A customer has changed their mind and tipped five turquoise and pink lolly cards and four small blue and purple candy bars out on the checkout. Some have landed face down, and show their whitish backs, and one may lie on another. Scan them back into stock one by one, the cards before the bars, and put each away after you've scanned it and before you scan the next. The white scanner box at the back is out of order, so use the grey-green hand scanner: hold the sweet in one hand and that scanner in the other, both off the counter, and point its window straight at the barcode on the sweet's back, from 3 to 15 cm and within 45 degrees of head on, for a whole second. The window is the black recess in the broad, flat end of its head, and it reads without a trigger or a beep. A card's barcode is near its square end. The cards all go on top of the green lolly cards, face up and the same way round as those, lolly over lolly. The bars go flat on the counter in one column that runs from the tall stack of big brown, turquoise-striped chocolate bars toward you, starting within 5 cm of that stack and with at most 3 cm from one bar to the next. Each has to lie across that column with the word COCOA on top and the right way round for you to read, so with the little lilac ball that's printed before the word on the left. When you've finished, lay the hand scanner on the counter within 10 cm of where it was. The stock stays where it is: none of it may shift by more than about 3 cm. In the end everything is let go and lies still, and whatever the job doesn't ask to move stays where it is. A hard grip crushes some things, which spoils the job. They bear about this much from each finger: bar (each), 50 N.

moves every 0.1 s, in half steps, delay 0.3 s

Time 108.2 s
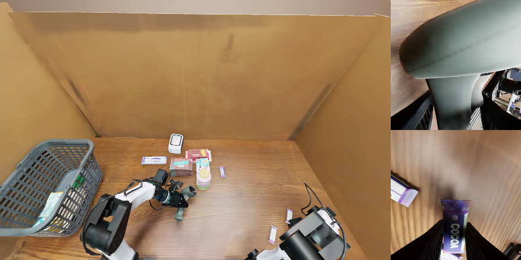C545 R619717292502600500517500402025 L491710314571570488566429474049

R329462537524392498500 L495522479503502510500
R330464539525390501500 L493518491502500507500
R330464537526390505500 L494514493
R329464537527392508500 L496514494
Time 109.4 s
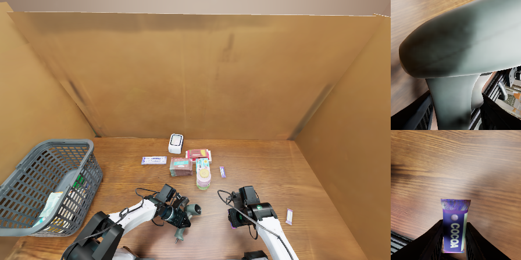C545 R538700305474595518593520532025 L493714302564575486566436462049

R455458517516474514500
R470460517515484512500
R479462516513490511500
R481462516513492511500
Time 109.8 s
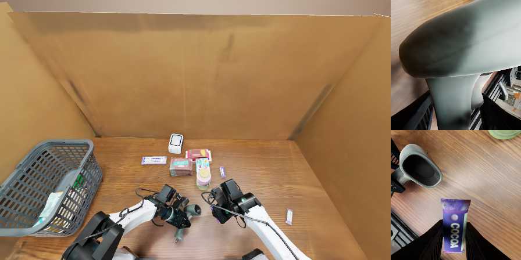C545 R525698308465593513579522557025 L492714301564575486566436462049

R482464515513494511500
R484464515514494509500
R487470512510496508500
R491478507509496505500
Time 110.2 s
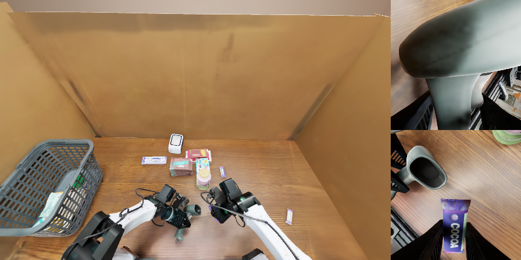C545 R524697308464592514578522559025 L492714301564575486566436462049

R495488502505498504500
R497494501
hold
hold
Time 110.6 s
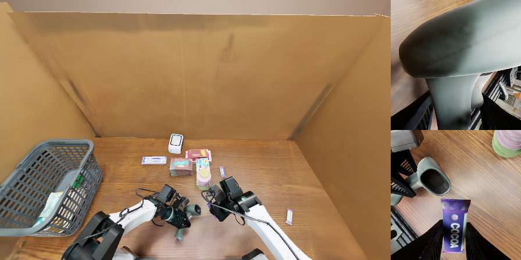C545 R522693309460590517576522561025 L492714301564575486566436462049

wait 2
R500488500 L499500497
R500476500 L498500495503500499500
R496470505499498497500 L494500493
R493474508500496496500 L494496493505498498500
